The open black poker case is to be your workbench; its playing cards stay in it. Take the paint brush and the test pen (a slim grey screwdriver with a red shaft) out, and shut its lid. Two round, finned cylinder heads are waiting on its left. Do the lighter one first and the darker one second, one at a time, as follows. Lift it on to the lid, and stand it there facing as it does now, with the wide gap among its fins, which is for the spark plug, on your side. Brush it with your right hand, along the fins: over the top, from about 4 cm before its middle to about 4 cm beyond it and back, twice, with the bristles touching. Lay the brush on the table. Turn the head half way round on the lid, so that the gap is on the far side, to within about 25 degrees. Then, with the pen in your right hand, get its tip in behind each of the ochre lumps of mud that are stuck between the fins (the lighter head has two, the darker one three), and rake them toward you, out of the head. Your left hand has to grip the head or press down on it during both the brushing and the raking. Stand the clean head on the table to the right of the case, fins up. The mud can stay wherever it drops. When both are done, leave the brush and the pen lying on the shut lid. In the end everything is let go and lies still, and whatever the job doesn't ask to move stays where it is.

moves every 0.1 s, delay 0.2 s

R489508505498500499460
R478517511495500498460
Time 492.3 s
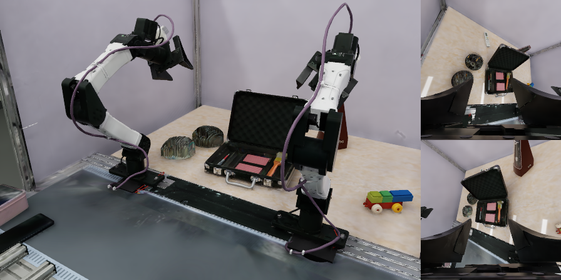C525 R577580512504544590580552471094 L473578570558539572578448465094

R470524515493501497460
R472524518494504497461
R480521521495509496466
R483520524496510496482
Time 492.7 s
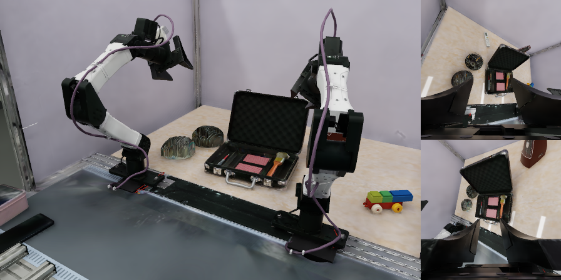C525 R567586514497550586583549474044 L473578570558539572578448465094

R481521525496510496500
R480521525496510496500
R479519523497509496500
R478519523497509496500
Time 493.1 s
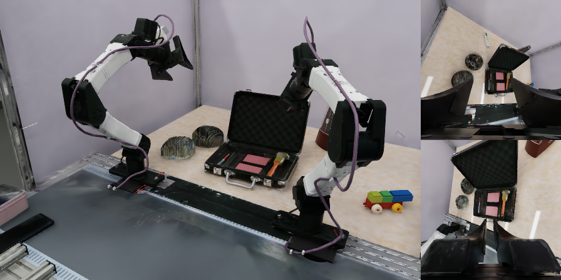C525 R556596520501560580585542468018 L473578570558539572578448465094

R477519523497509496500
R476518523498508497500
R474517524498508497500
R473514525499507498500
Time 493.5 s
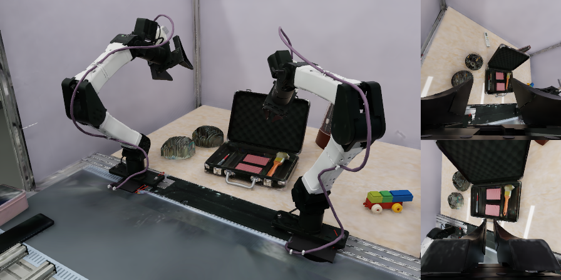C525 R547607525506567574587533463018 L473578570558539572578448465094

R472509525500507498500
R470507527500506499500
R469507527500506499500
R469508526500506498500
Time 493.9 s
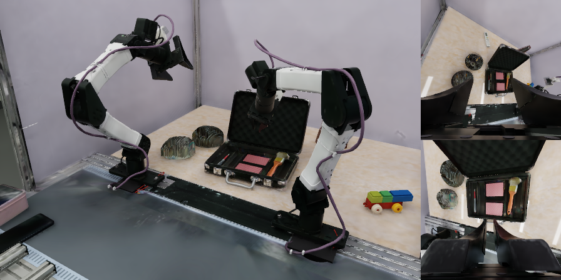C525 R537616530510573567587526459018 L473578570558539572578448465094

R469511525499505498500
R468512524498505498500
R470512523498505498500
R471514522497505497500
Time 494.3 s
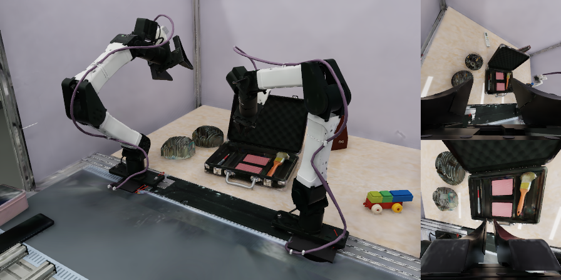C525 R527622535512576563587522457018 L473578570558539572578448465094

R472517520495504496500
R474518519495504495500
R480523520494504495500
R486526519494504494500
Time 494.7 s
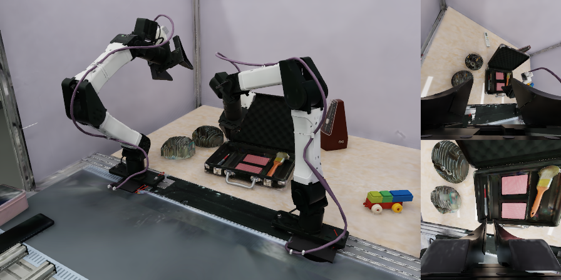C525 R515630543514580558587518454018 L473578570558539572578448465094

R491526518494504494500
R496516512496503496500
R501513511497502497500
R503510510498502497500
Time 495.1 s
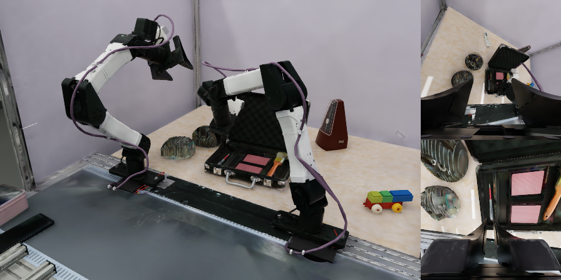C525 R510640548518584552587511452018 L473578570558539572578448465094

R502510512498502498500
R502512512497502497500
R504511510497501497500
R503507509498501498500
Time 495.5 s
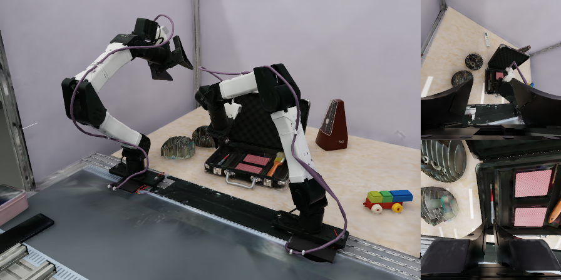C525 R509644550520584550587509451018 L473578570558539572578448465094

R503504507
R503504507498501499500
R502504508
R502505509498500499500
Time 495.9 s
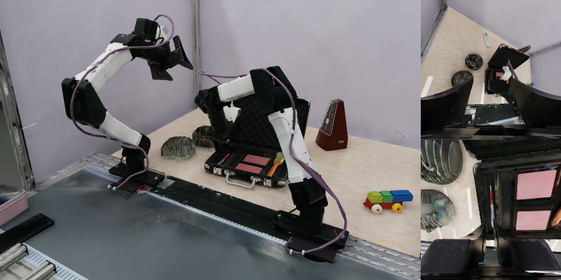C525 R509648552521585548586506450018 L473578570558539572578448465094

R503503506
R503500504
R503497503
R503496503
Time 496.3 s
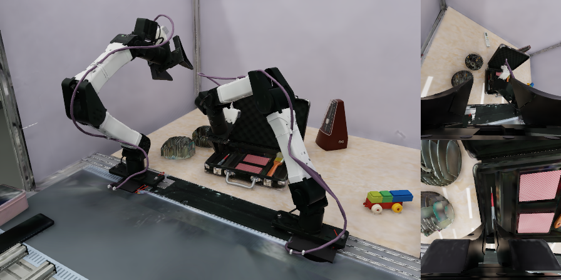C525 R509650553521586547586506449018 L473578570558539572578448465094

R503497503
R503500501
R503502499
R502502498
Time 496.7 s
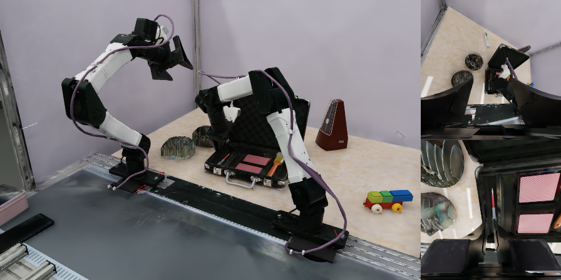C525 R510648554521586547586506450018 L473578570558539572578448465094

hold
hold
hold
hold
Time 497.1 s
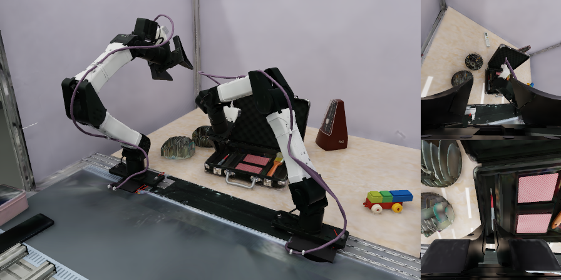C525 R510649554522586546587505450018 L473578570558539572578448465094

R501501500502498502500
R502503500503496505500
R503504499504493507500
R503499501506492510500
R497489506507494511500
R493486509507495509500
R492491508505497506500
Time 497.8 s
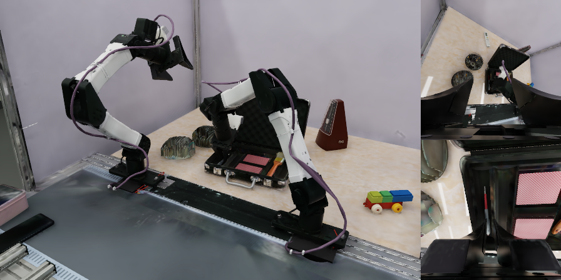C525 R513655551517587546589506454017 L473578570558539572578448465094

R493494504504498504500
R495494502503499504500
R496495501503499503500
R496495501502499503500
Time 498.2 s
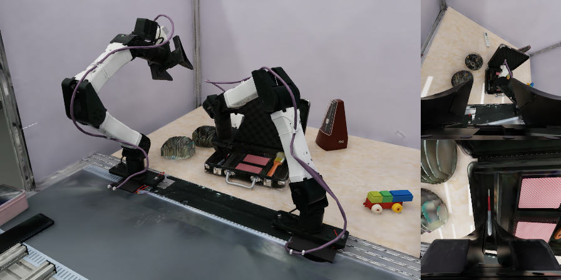C525 R512654553514587548589510456017 L473578570558539572578448465094

R497495500502499503500
R497495500502499503500
R498495500502499502500
R498493501502499502500
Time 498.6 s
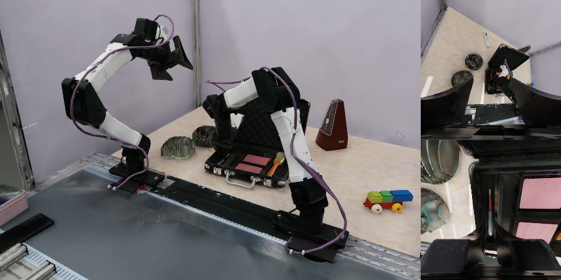C525 R512655553513587548589511456017 L473578570558539572578448465094

R498490502503500502500
R498491502503500502500
R499494501
hold
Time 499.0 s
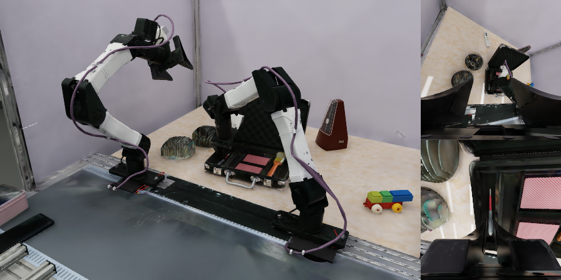C525 R511653553511586550589513457017 L473578570558539572578448465094

R500503499
R500504499
R500504499
R500504499
R501504499
R501504499
R501504499
R500504499
R501504499
R501509499498500499500
R501515499497500498500
R501515499497500498500
R500518499497500498500
R500517499
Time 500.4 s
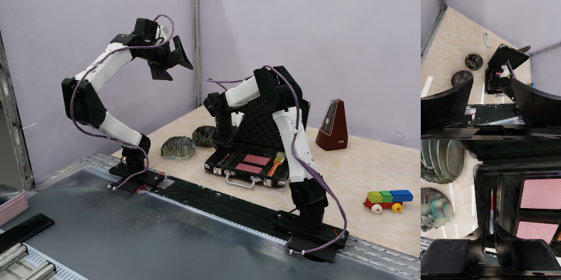C525 R511653553511586550589513457017 L473578570558539572578448465094

R500515500
R500513501
R500514501498500499500
R500515501
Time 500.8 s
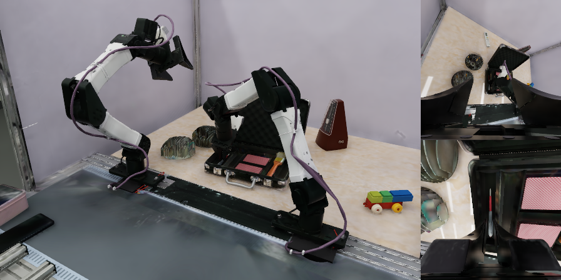C525 R512656553512586549590512457017 L473578570558539572578448465094

R500516500
R499514501498500499500
R500512501
R501511500
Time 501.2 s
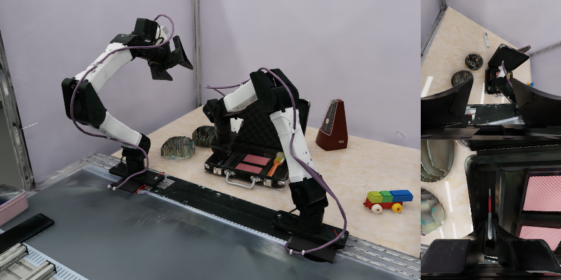C525 R511658553512587549590512457017 L473578570558539572578448465094

R501511499
R501510499
R501510499
R501510499
R501510499
R501510499
R501510499
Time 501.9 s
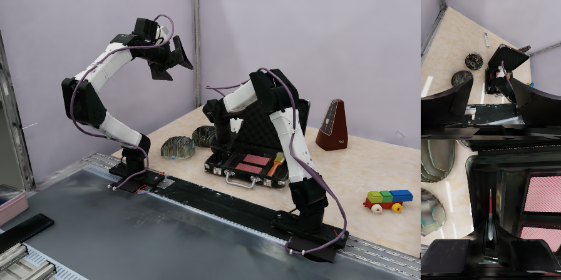C525 R511658554512587548590512457017 L473578570558539572578448465094

R501510499
R501510499
R501510499
R501509499
R501510499498500499483
R501510499498500499483
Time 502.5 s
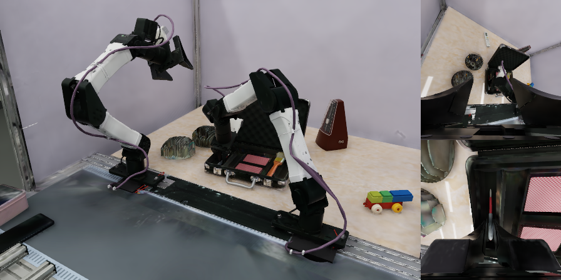C525 R511658554512587548590511457017 L473578570558539572578448465094

R501508498498500499490
R501508499499500499490
R501508498499500499490
R501508498
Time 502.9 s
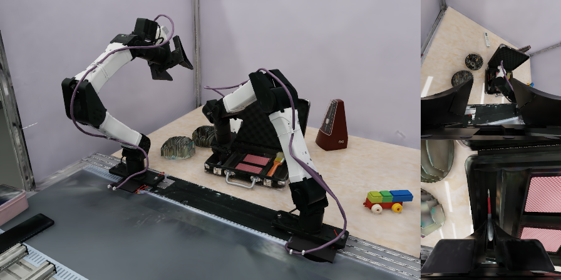C525 R511659554512587548590511457011 L473578570558539572578448465094

R501508498
R501497499500500500490
R501486499502500501490
R500473500503500502490
R500461500505500503490
R500444500508500505490
R500426500511500507490
R498429503512500508490
R497442503510500507490
R498461502507500505490
R499475500504500503490
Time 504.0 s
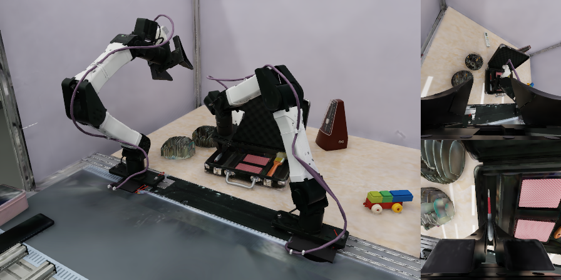C525 R511647554509584553589517458011 L473578570558539572578448465094

R499477500504500503490
R498477501504500503490
R498477501504500503490
R498478502504500503490
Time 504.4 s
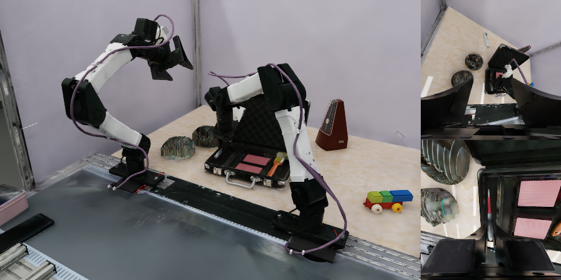C525 R512646553509584553589517458011 L473578570558539572578448465094

R498484502504500502490
R498492502
R498499502
R499503502
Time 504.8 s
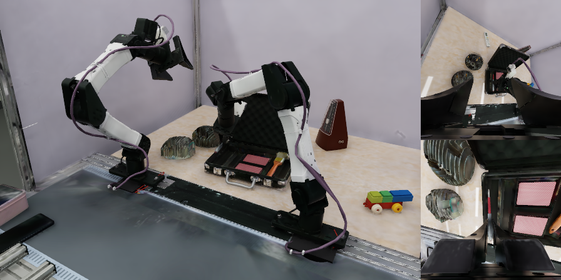C525 R512640554507582556589521458011 L473578570558539572578448465094

R499503502
R500503502
R500503502
R500503502
R500503502
R500503502
R500502502
R500503502
R500503501
R500503501
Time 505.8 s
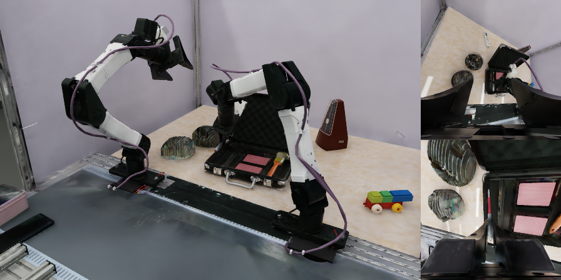C525 R511640554507582556589521458011 L473578570558539572578448465094

R500503500
R500503500
hold
hold
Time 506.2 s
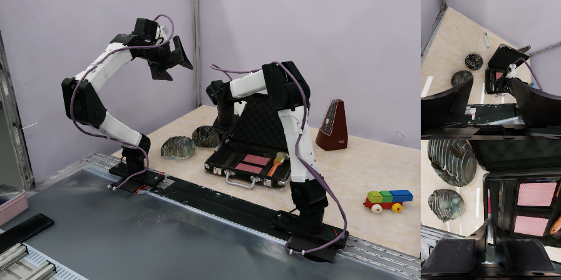C525 R511640554507582557589521458011 L473578570558539572578448465094

hold
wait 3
R513499494500492498490
R527498489501484496490
R538498483501477494490
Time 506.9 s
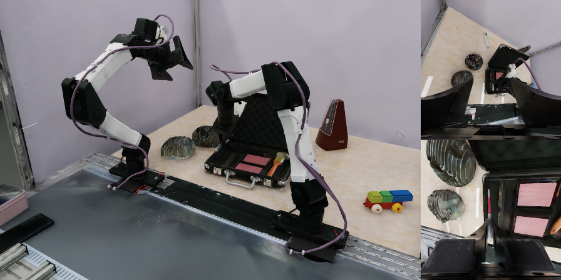C525 R511640554507582557589520459011 L473578570558539572578448465094

R545492480501473494490
R541483484504470495490
R536483485505467496490
R534488482504466495490
